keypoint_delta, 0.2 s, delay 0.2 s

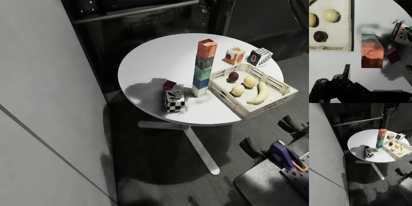R 200 173 566, 0 100 1, -91 1 -41, 87. Camera 527, -5 71 71, 100 7 0

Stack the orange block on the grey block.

R498507503504501500496500496
